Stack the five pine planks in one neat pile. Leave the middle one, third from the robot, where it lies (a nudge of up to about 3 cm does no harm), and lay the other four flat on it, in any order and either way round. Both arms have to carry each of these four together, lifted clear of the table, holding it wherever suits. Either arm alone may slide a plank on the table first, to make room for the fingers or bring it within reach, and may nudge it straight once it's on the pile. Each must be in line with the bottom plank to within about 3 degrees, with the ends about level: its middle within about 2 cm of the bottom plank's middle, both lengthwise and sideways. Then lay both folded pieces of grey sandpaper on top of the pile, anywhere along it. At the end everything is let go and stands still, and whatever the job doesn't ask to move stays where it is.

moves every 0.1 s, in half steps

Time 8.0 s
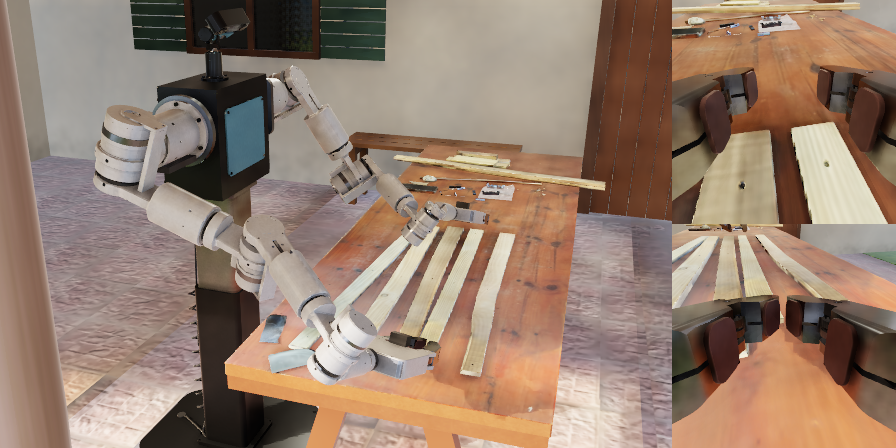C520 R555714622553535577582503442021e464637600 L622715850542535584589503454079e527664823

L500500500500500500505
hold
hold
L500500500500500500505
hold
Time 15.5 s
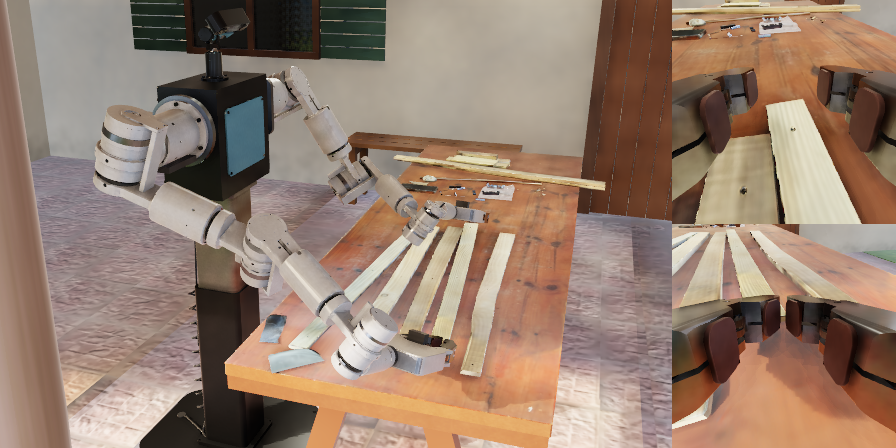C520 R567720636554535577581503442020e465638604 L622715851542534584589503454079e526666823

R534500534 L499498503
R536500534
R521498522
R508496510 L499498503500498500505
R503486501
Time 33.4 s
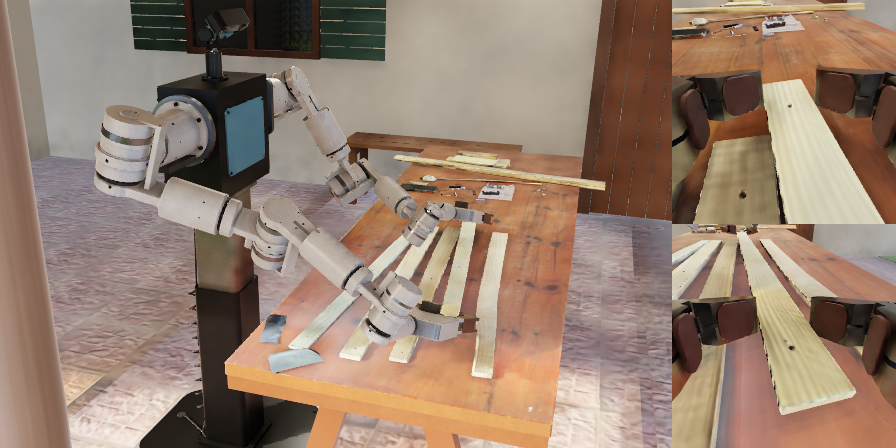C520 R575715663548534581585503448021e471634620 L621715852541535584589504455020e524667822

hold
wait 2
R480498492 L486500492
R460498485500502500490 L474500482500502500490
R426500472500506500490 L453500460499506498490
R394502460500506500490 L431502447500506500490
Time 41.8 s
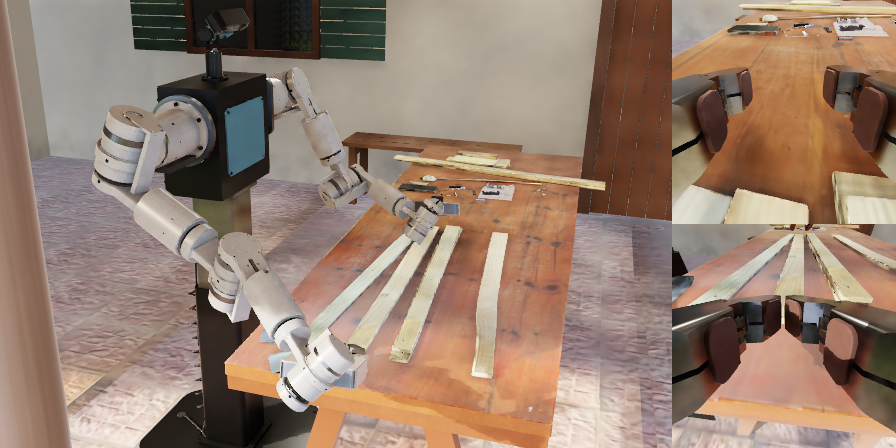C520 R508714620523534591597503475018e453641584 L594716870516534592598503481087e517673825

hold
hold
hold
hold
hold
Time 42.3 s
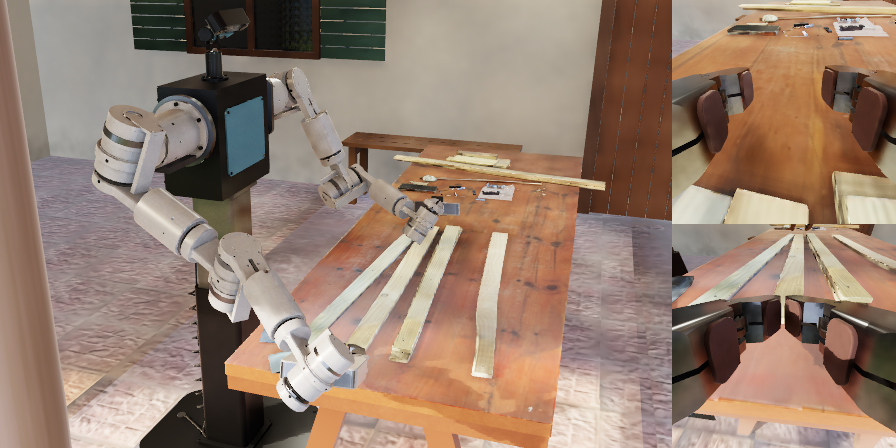C520 R508714620523534591597503475019e453641584 L594716870516534592598503481086e517673825

hold
hold
hold
hold
hold
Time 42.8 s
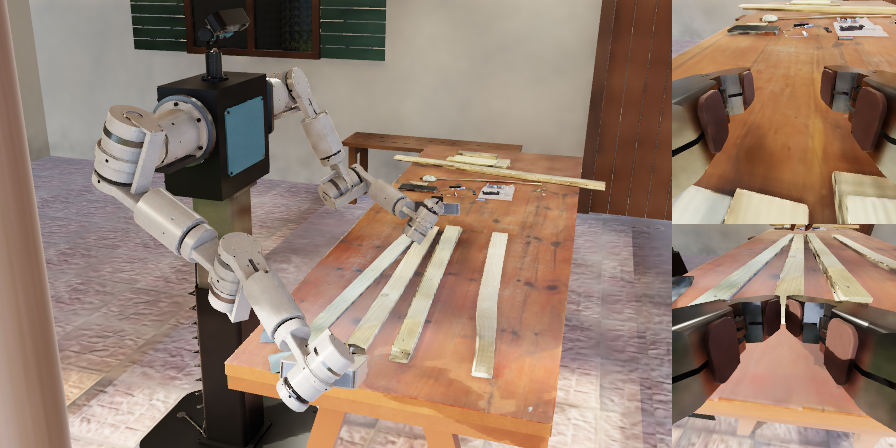C520 R508714620523534591597503475019e453641584 L594716870516534592598503481085e517673825

hold
hold
hold
hold
hold
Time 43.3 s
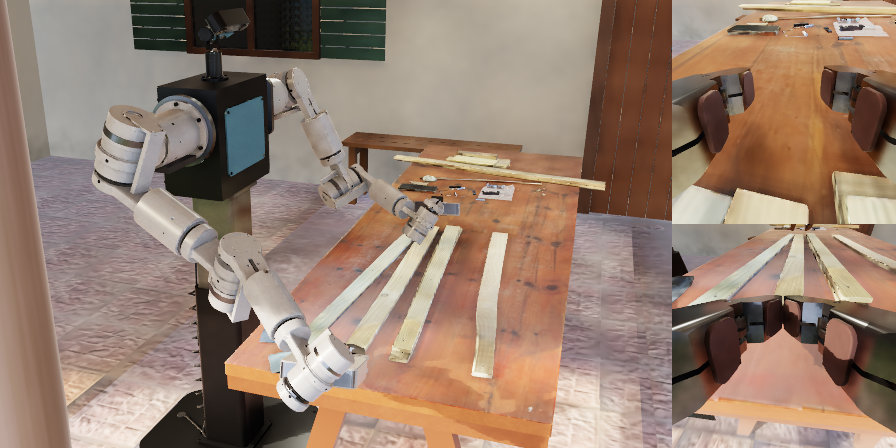C520 R508714620523534591597503475018e453641584 L594716870516534592598503481086e517673825

hold
hold
hold
hold
hold
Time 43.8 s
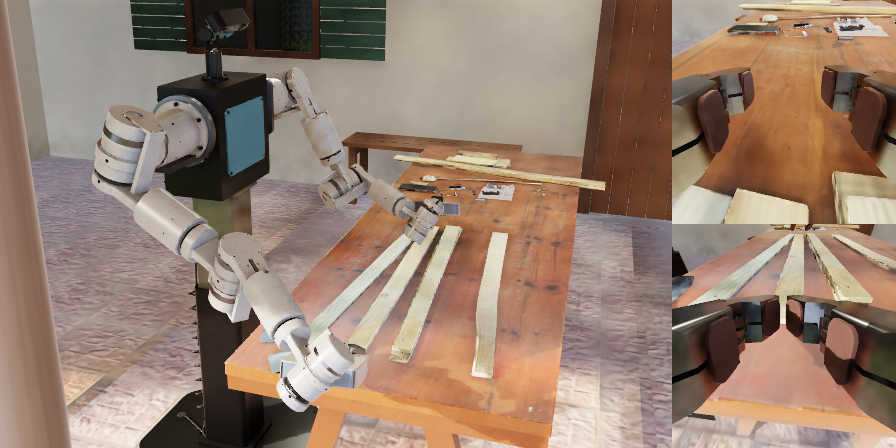C520 R508714620523534591597503475020e453641584 L594716870516534592598503481085e517673825

hold
hold
hold
hold
R499512503
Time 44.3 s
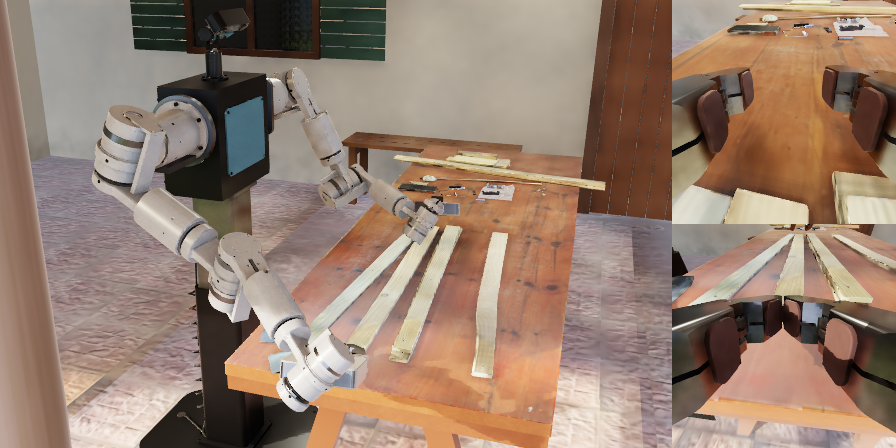C520 R508715620523534591597503475017e453641584 L594716870516534592598503481084e517673825

R498524505
R501522519 L502500499
R504518528
R511512536
R514504544
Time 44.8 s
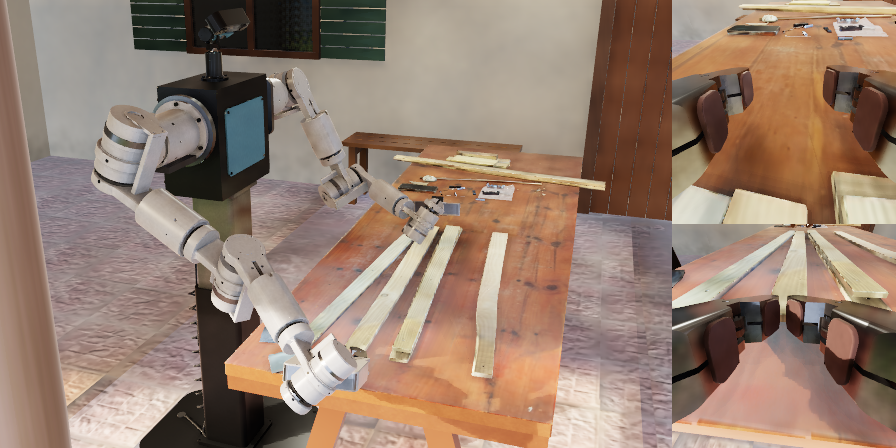C520 R509719626523534591597503475020e455643590 L595716870516534593598503481085e518673825

R516500549
R516502549
R518500549
R517500547 L501500497
R516500549
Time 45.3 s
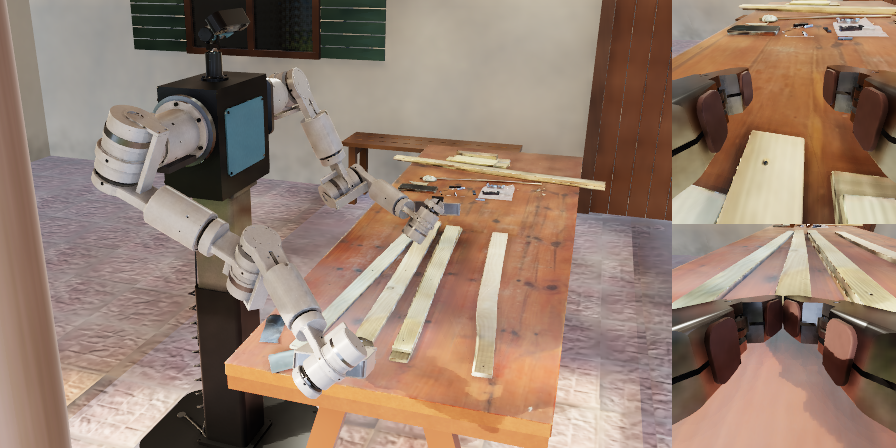C520 R514720639523534591597503474018e462643603 L595716870516534593598503481086e518673825

R516498549
R516498549
R516500549
R515500548
R515498548
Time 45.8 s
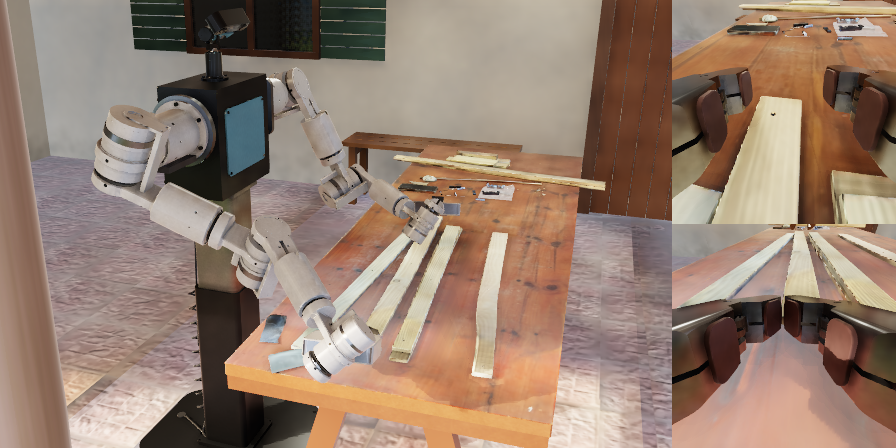C520 R517719651523534591597503475018e466642614 L595716870516534593598503481088e518673825

R512498532
R504496518
R501486502 L502500499500502500500
R499476492
R500476494500502500508e502498510
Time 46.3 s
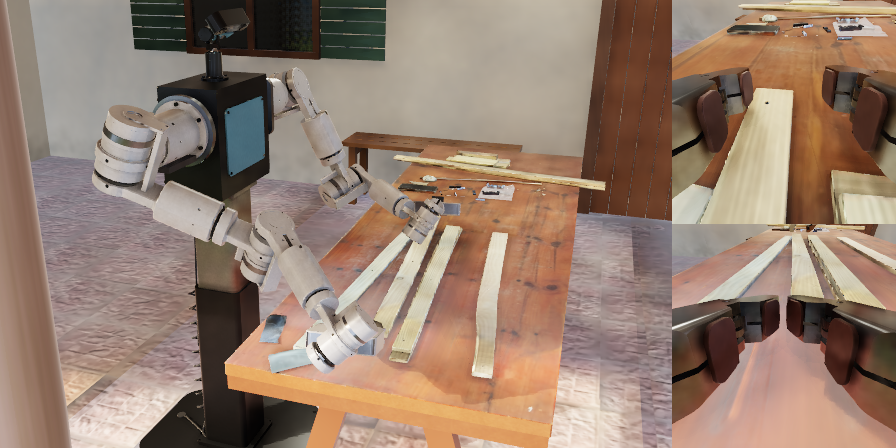C520 R519716654523534591597502474023e468641620 L595716870517534592598503481086e518673825

R501478497500504500507e503500520
R505490513500514500533
R509498529500524500535
R508502538500526500540
R508504538500526500532
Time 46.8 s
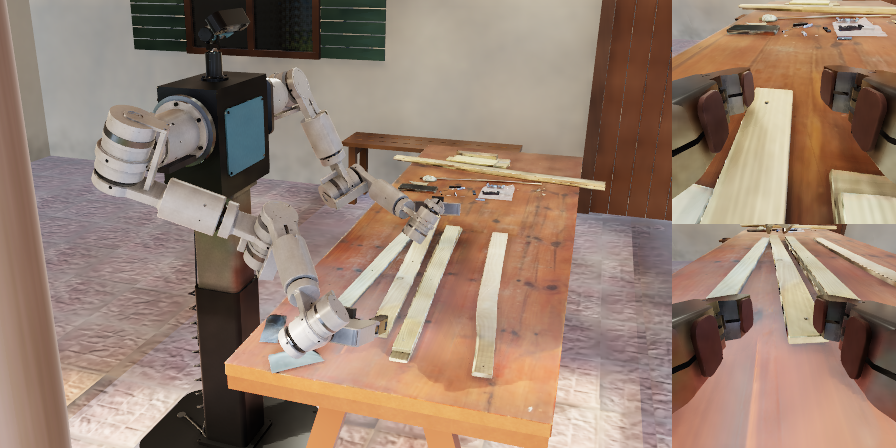C520 R521714659539534586591502458083e469640634 L595716869517534592598503481085e518673825

R504506522500518500516
R500508513500508500505
R500506506
hold
hold
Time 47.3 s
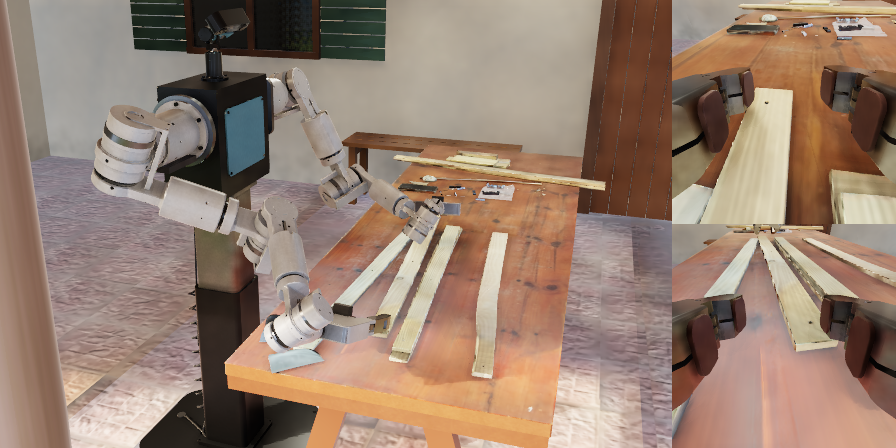C520 R521715662544534583588502453092e468641641 L595716869517534592598503481086e518673825

hold
hold
hold
hold
hold
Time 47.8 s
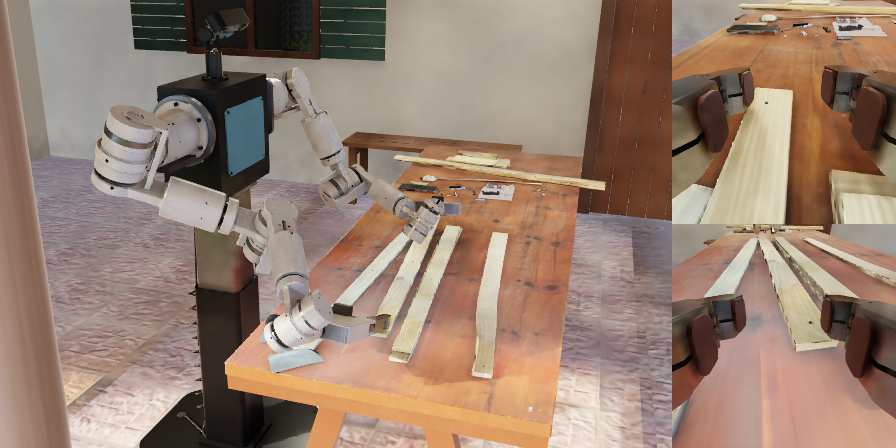C520 R521715662544534583588502453092e468641641 L595716869517534592598503481085e518673825

hold
hold
hold
hold
hold
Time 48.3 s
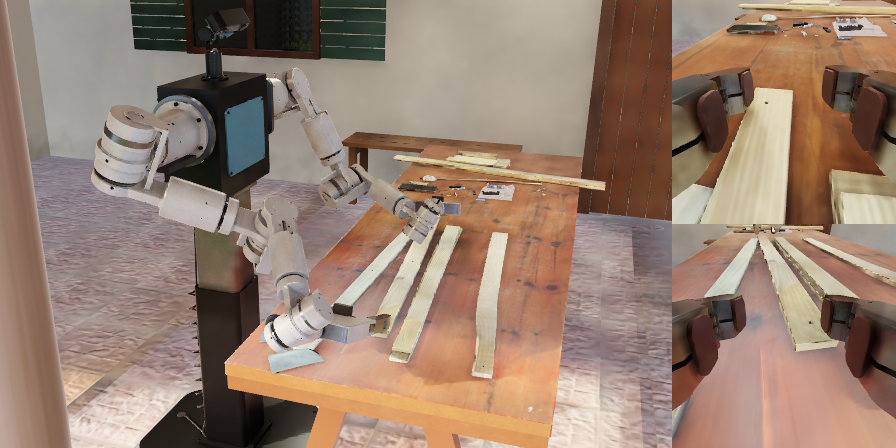C520 R521715662544534583588502453092e468641641 L595716869517534592598503481084e518673825

hold
hold
hold
hold
hold
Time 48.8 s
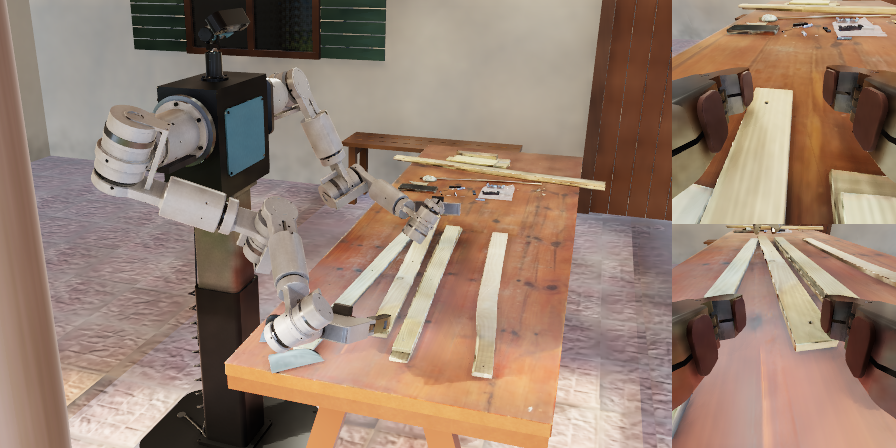C520 R521715662544534583588502453092e468641641 L595716869517534592598503481085e518673825

hold
hold
hold
hold
hold
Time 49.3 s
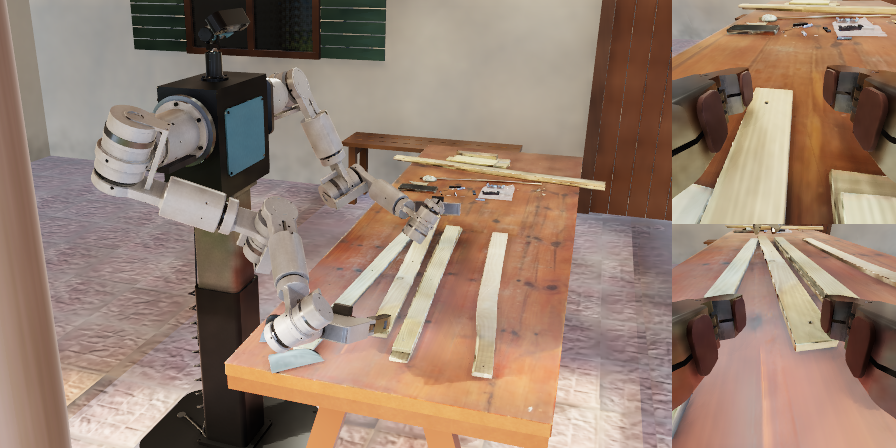C520 R521715662544534583588502453092e468641641 L595716869517534592598503481088e518673825

hold
hold
hold
hold
hold
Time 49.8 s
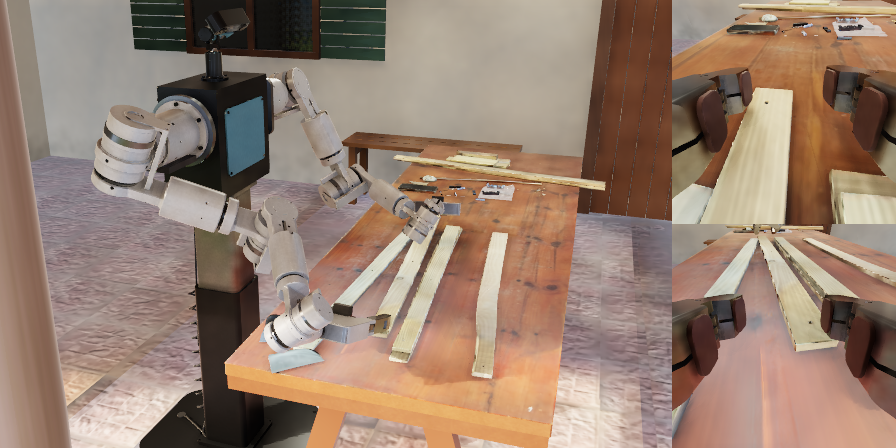C520 R521715662544534583588502453092e468641641 L595716869517534592598503481087e518673825

hold
hold
hold
hold
hold
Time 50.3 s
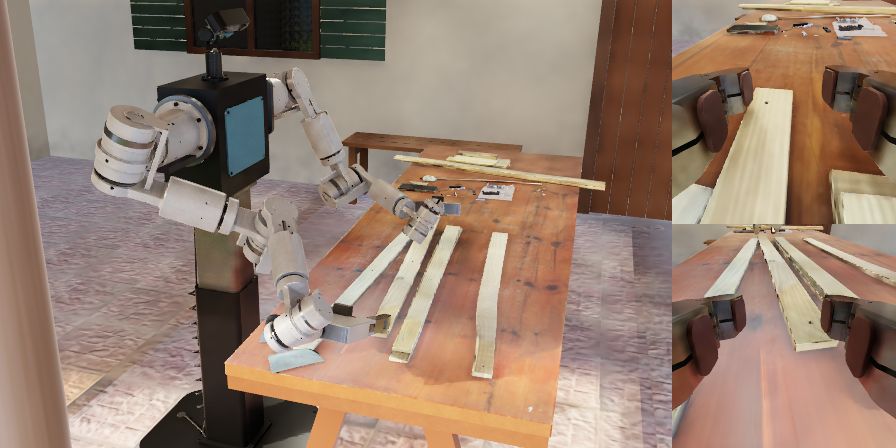C520 R521715662544534583588502453093e468641641 L595716869517534592598503481086e518673825

hold
hold
hold
hold
hold
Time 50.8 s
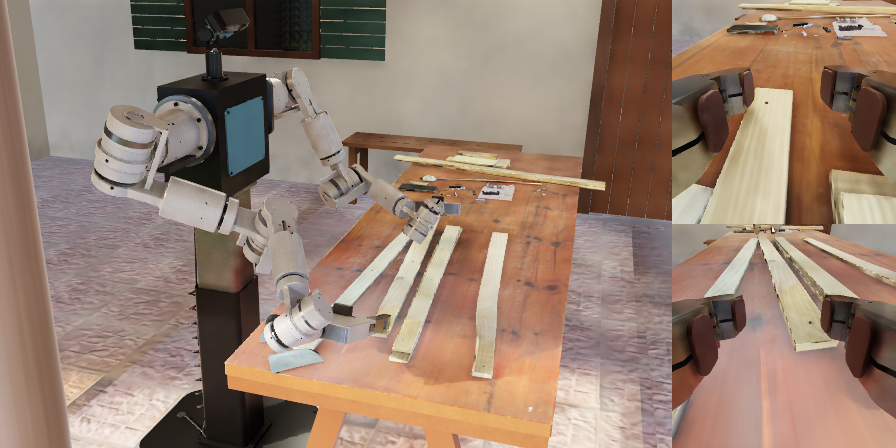C520 R521715662544534583588502453093e468641641 L595716869517534592598503481085e518673825

hold
hold
hold
hold
hold
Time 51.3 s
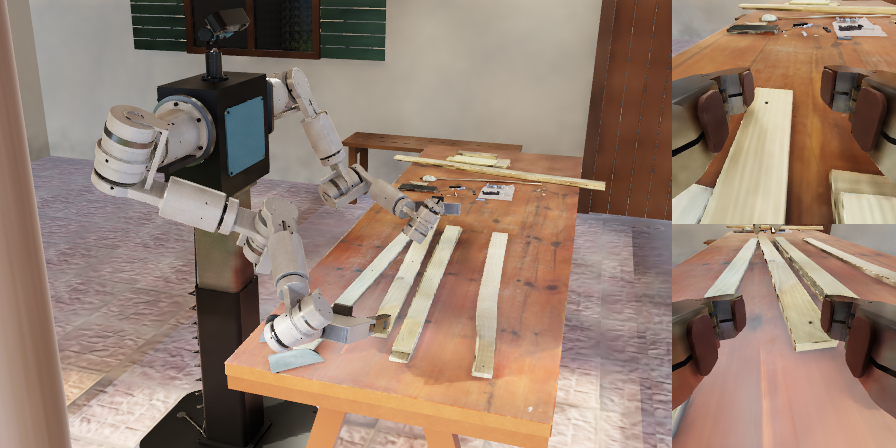C520 R521715662544534583588502453093e468641641 L595716869517534592598503481086e518673825

hold
hold
hold
hold
hold
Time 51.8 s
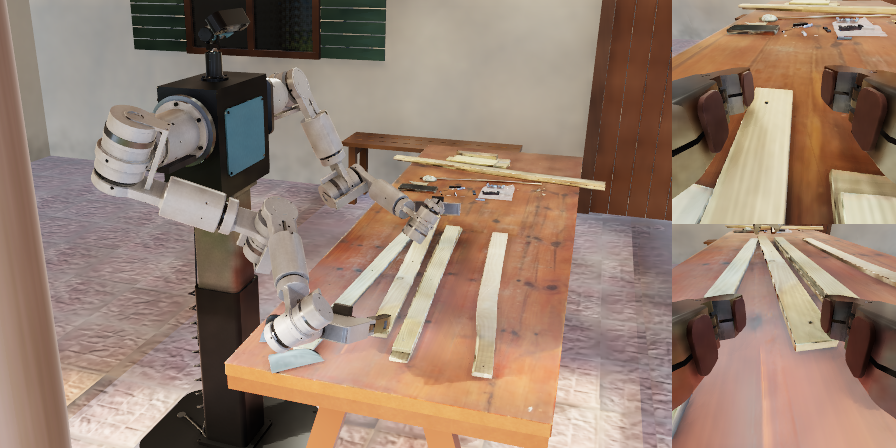C520 R521715662544534583588502453093e468641641 L595716869517534592598503481085e518673825

hold
hold
hold
hold
hold
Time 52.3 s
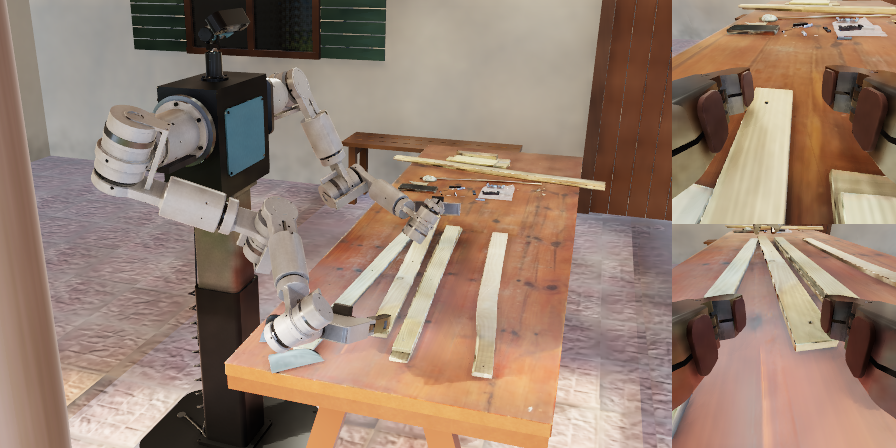C520 R521715662544534583588502453093e468641641 L595716869517534592598503481084e518673825

hold
hold
hold
hold
hold
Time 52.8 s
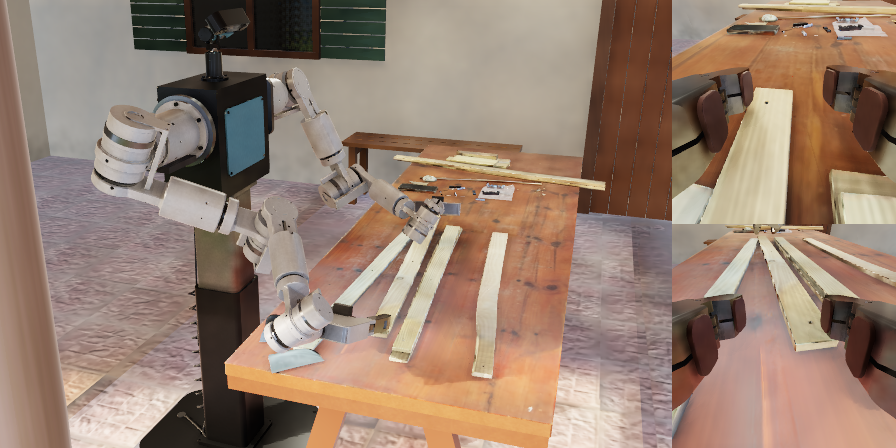C520 R521715662544534583588502453093e468641641 L595716869517534592598503481085e518673825

hold
hold
hold
hold
hold
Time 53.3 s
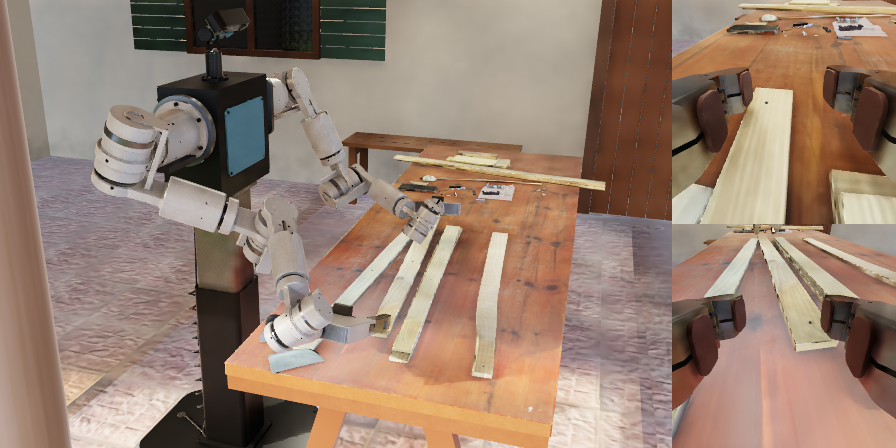C520 R521715662544534583588502453093e468641641 L595716869517534592598503481086e518673825

hold
hold
hold
hold
hold
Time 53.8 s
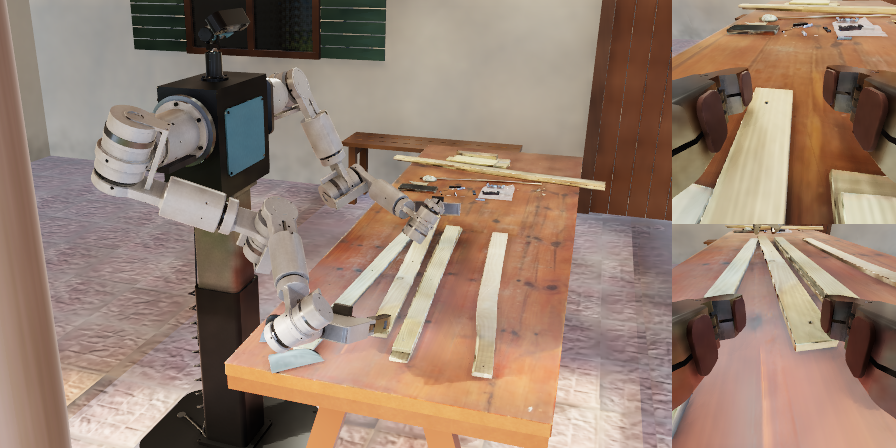C520 R521715662544534583588502453093e468641641 L595716869517534592598503481087e518673825

hold
hold
hold
hold
hold
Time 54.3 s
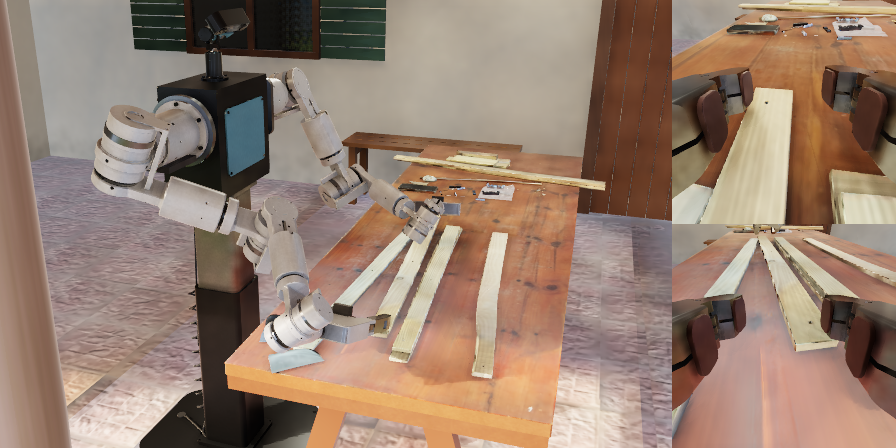C520 R521715662544534583588502453093e468641641 L595716869517534592598503481086e518673825

hold
hold
hold
hold
hold
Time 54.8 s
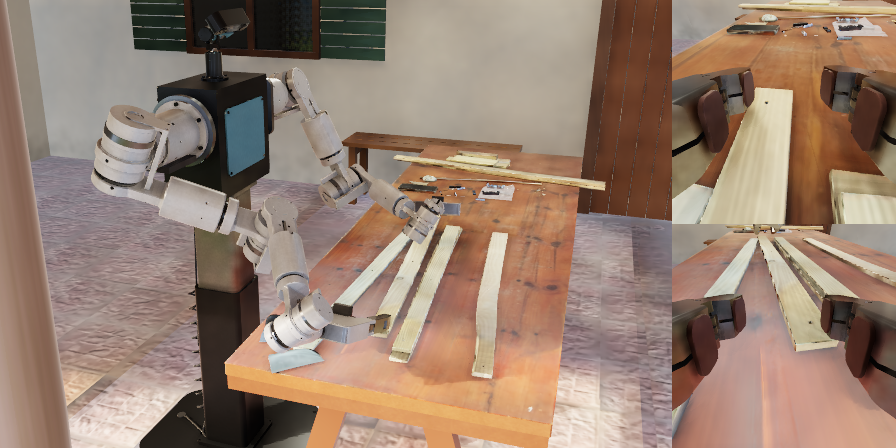C520 R521715662544534583588502453093e468641641 L595716869517534592598503481085e518673825

hold
hold
hold
hold
hold
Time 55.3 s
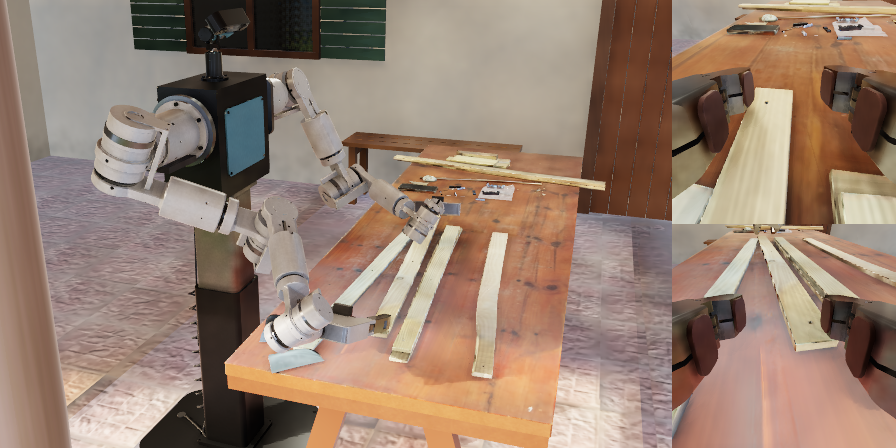C520 R521715662544534583588502453093e468641641 L595716869517534592598503481086e518673825

hold
hold
hold
hold
hold
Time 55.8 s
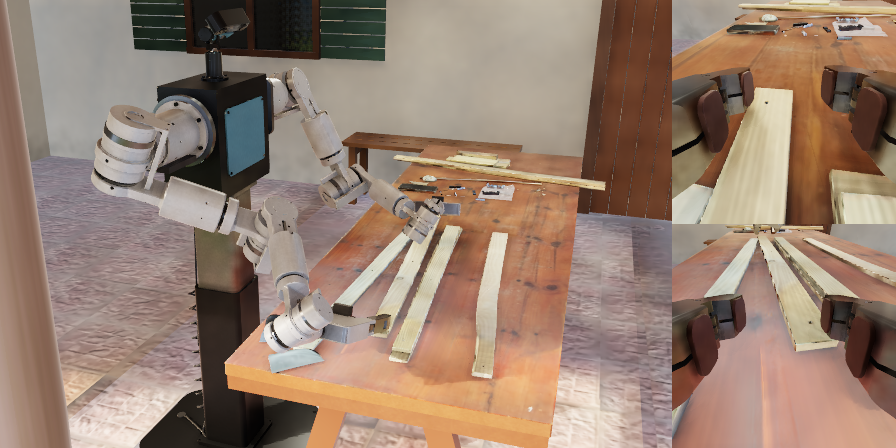C520 R521715662544534583588502453093e468641641 L595716869517534592598503481085e518673825

hold
hold
hold
hold
hold
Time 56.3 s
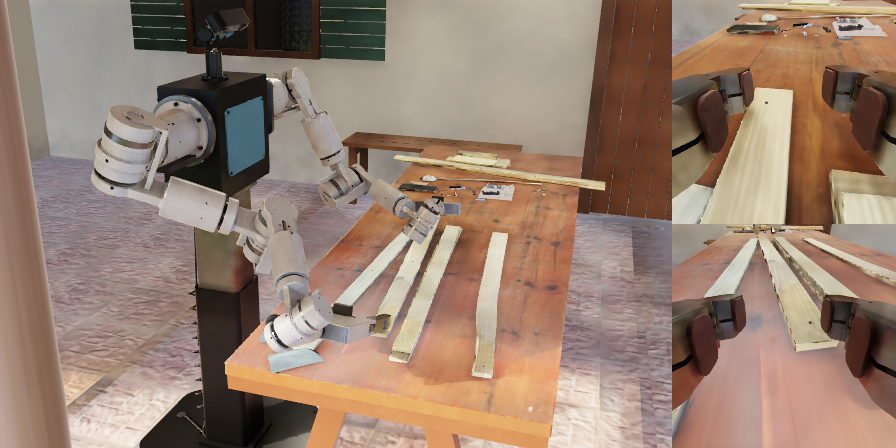C520 R521715662544534583588502453093e468641641 L595716869517534592598503481084e518673825

hold
hold
hold
hold
hold
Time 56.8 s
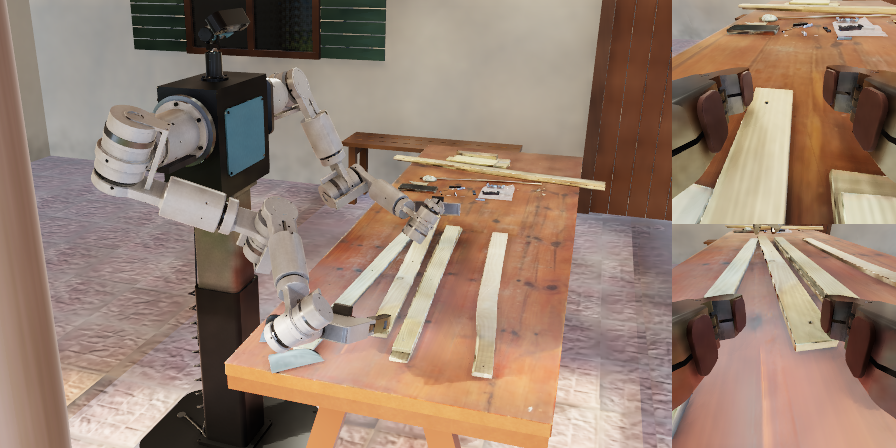C520 R521715662544534583588502453093e468641641 L595716869517534592598503481085e518673825

hold
hold
hold
hold
hold
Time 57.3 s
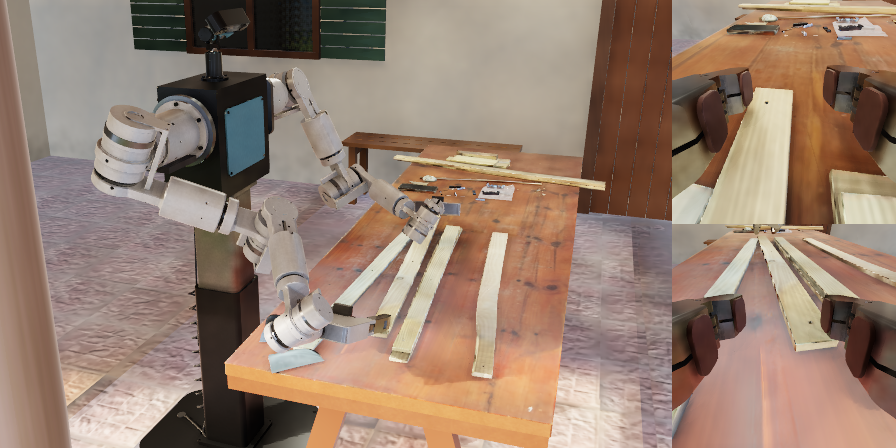C520 R521715662544534583588502453093e468641641 L595716869517534592598503481086e518673825

hold
hold
hold
hold
hold
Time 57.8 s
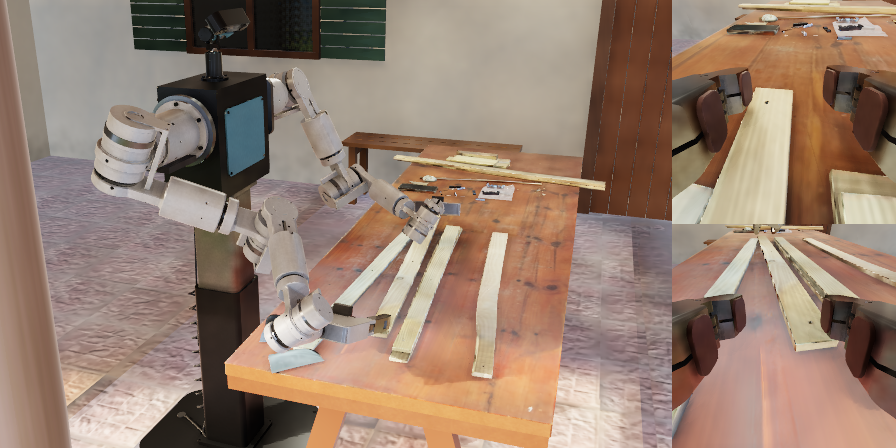C520 R521715662544534583588502453093e468641641 L595716869517534592598503481087e518673825

hold
hold
hold
hold
hold
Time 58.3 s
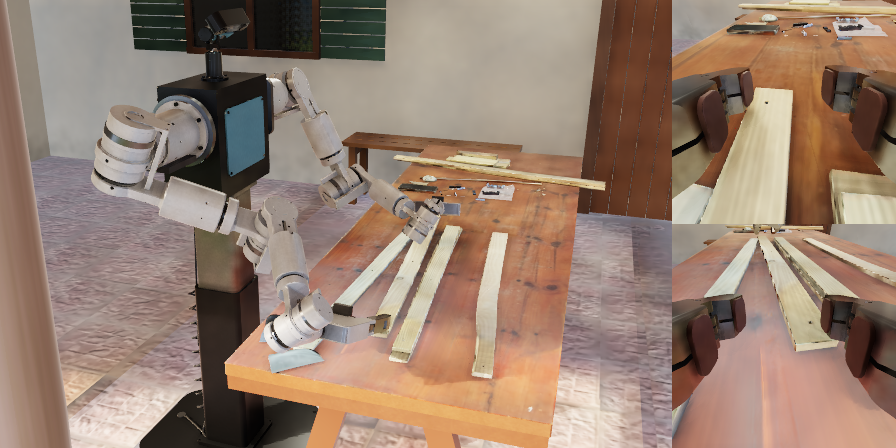C520 R521715662544534583588502453093e468641641 L595716869517534592598503481086e518673825

hold
hold
hold
hold
hold
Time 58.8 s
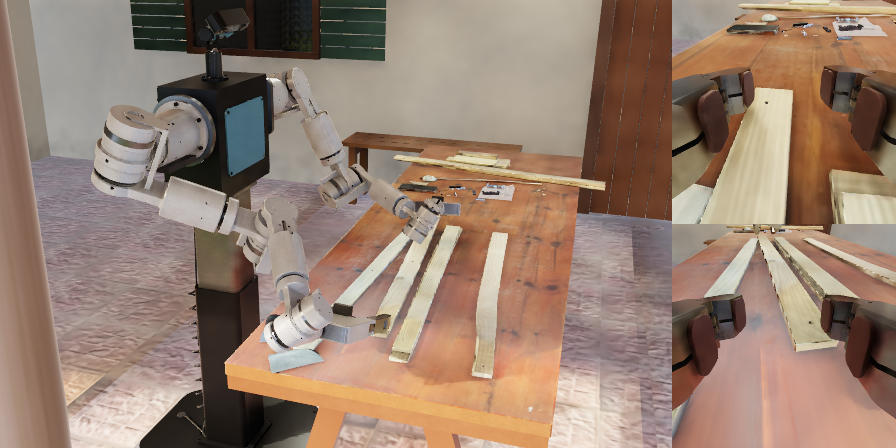C520 R521715662544534583588502453093e468641641 L595716869517534592598503481085e518673825

hold
hold
hold
hold
hold
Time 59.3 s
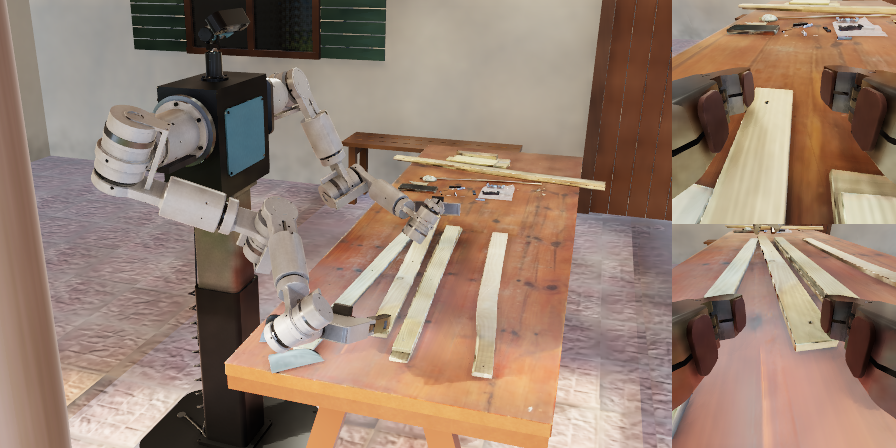C520 R521715662544534583588502453093e468641641 L595716869517534592598503481086e518673825

hold
hold
hold
hold
hold
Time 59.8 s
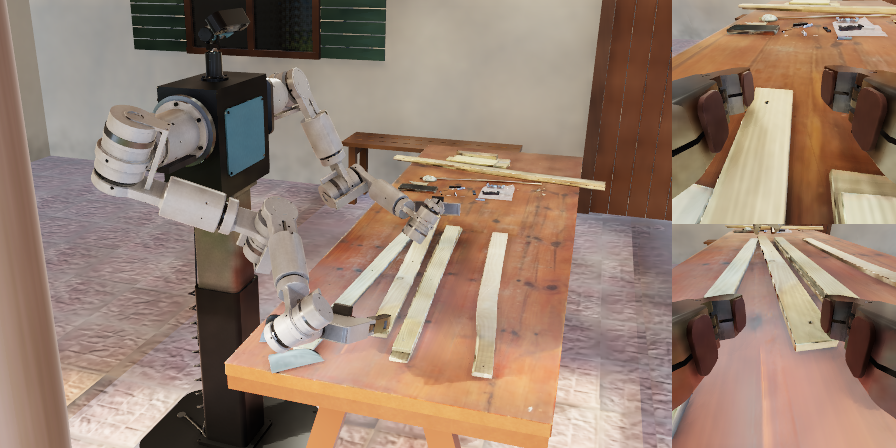C520 R521715662544534583588502453093e468641640 L595716869517534592598503481085e518673825

hold
R501500491
R501502480
R502504471
R504504464
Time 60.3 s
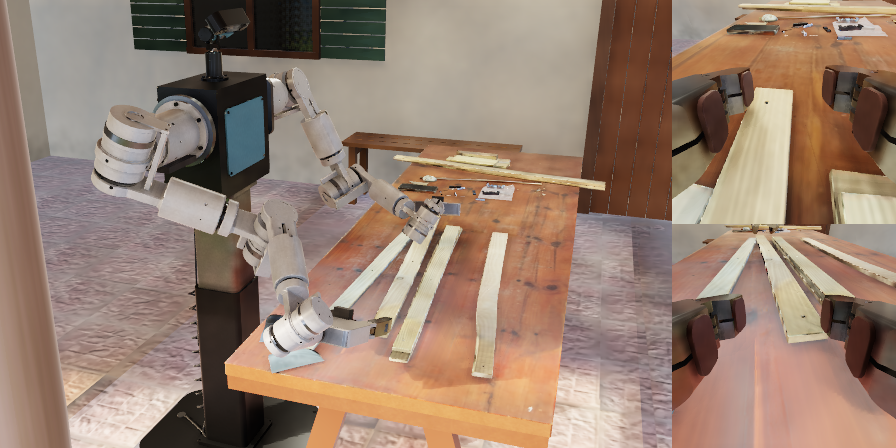C520 R522715658544534583588502452093e468641637 L595716869517534592598503481084e518673825

R504510471
R505516479
R507516489e502498476
R509514495e504494482
R508506499
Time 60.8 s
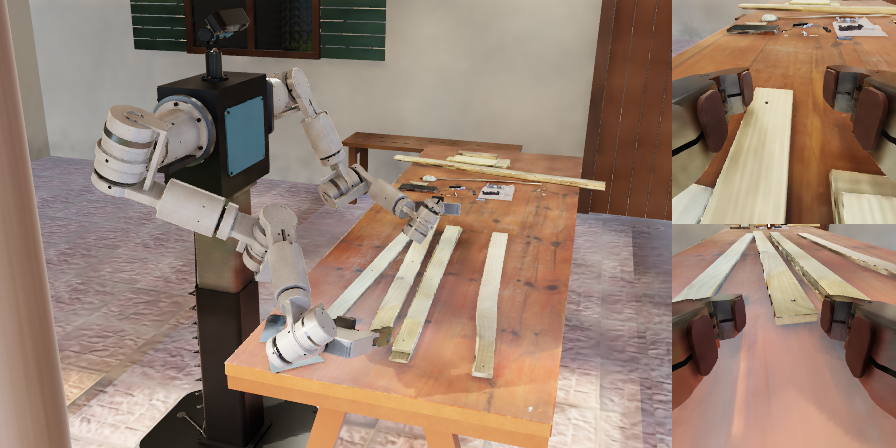C520 R523719654544534583588503452093e468642631 L595716869517534592598503481085e518673825

R506502500
R504500499
hold
hold
hold
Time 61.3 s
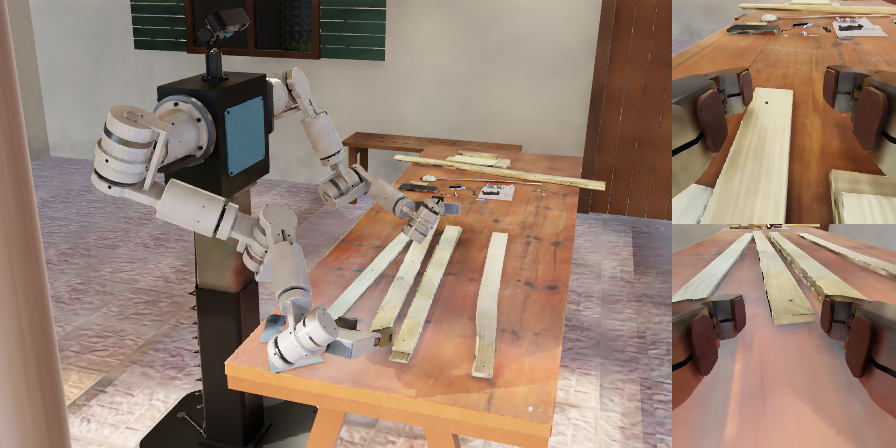C520 R524719654544534583588502452093e468641631 L595716869517534592598503481086e518673825

hold
hold
hold
hold
hold
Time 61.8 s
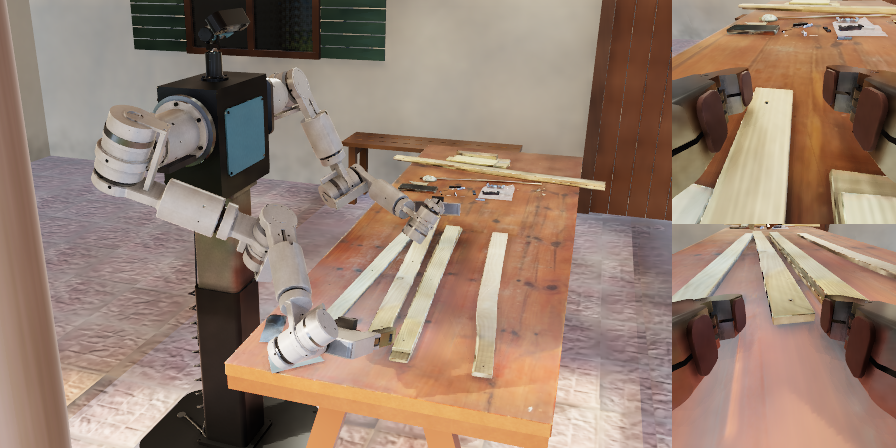C520 R524719654544534583588502452093e468641631 L595716869517534592598503481087e518673825

hold
hold
hold
hold
hold
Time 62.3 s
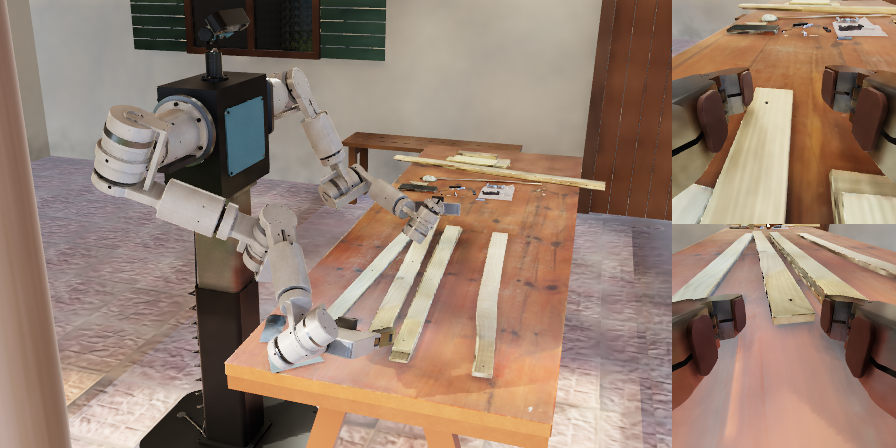C520 R524719654544534583588502452093e468641631 L595716869517534592598503481086e518673825

hold
hold
hold
hold
hold
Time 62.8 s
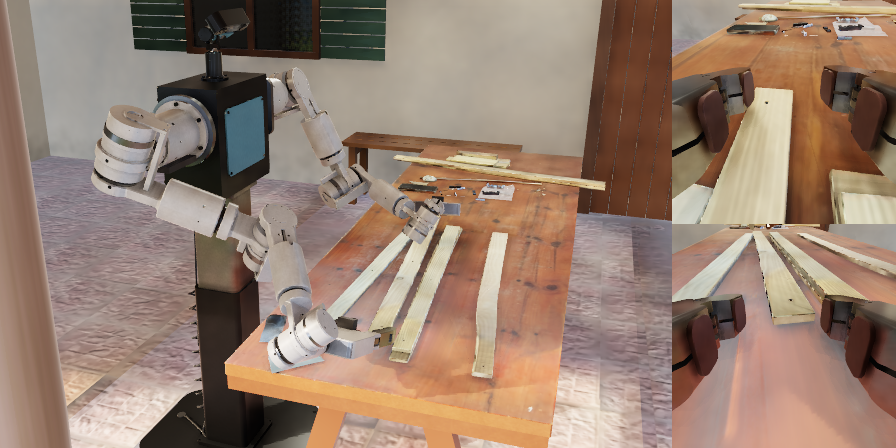C520 R524719654544534583588502452093e468641631 L595716869517534592598503481085e518673825

hold
hold
hold
hold
hold
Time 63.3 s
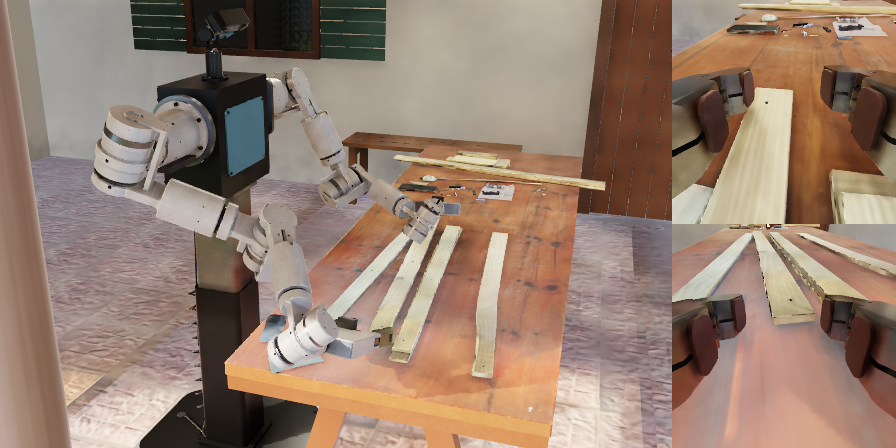C520 R524719654544534583588502452093e468641631 L595716869517534592598503481086e518673825

hold
hold
hold
hold
hold
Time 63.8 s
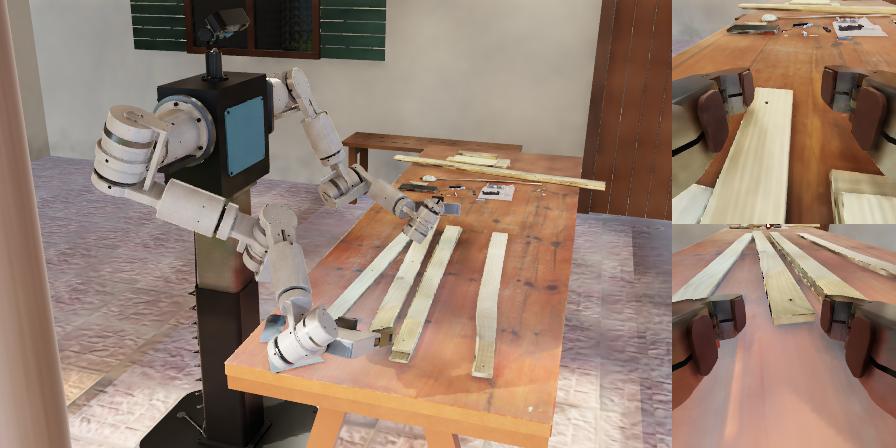C520 R524719654544534583588502452093e468641631 L595716869517534592598503481085e518673825

hold
hold
hold
hold
hold
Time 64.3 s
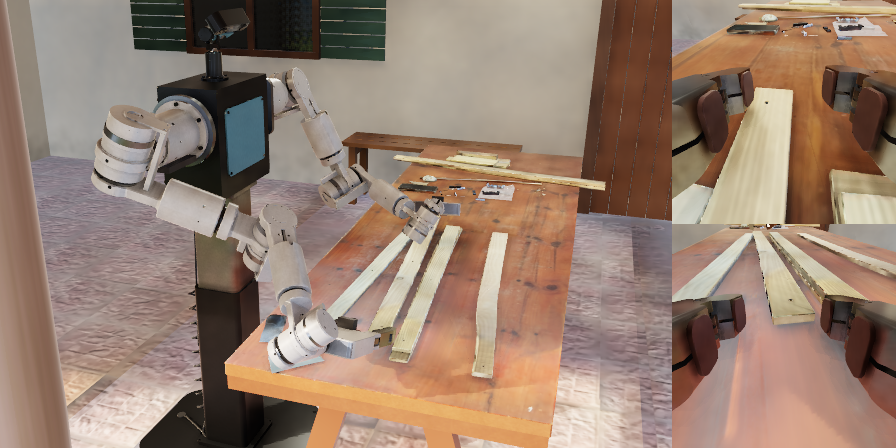C520 R524719654544534583588502452093e468641631 L595716869517534592598503481084e518673825

hold
hold
hold
hold
hold
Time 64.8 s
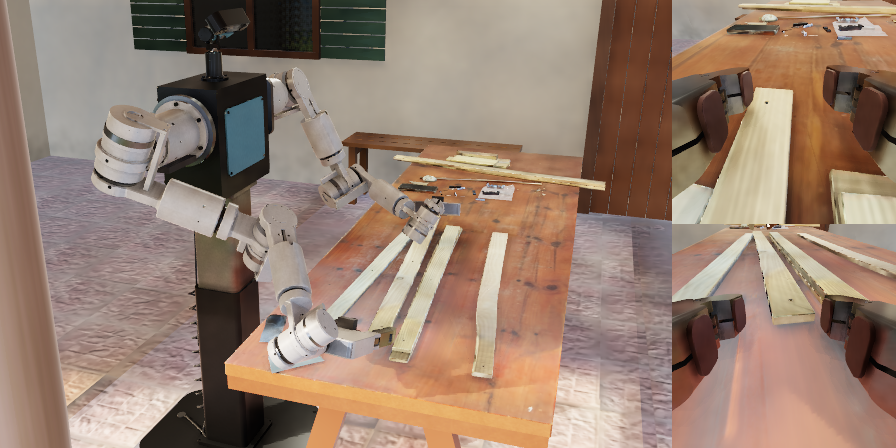C520 R524719654544534583588502452093e468641631 L595716869517534592598503481085e518673825

hold
hold
hold
hold
hold
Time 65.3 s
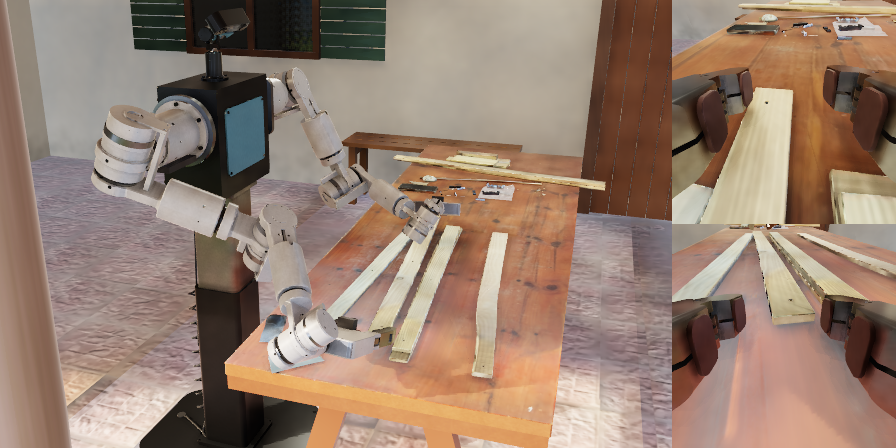C520 R524719654544534583588502452093e468641631 L595716869517534592598503481086e518673825

hold
hold
hold
hold
hold
